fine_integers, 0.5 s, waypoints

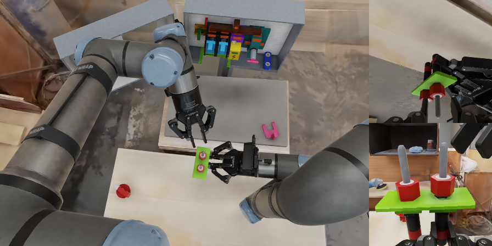R 429 55 945, 9 97 -24, 100 -9 1, 16. L 463 74 1046, -61 -26 -74, 40 -92 -1, 32. Camera 247 80 1769, 35 5 -94, 5 -100 -3
42891,5456,94540,-14536,-13416,-11477,1605,46311,7362,104637,27510,5843,-10563,3245

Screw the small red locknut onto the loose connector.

42885,5458,94554,-14525,-13428,-11476,0,43800,6363,106716,28657,11689,-2652,3270
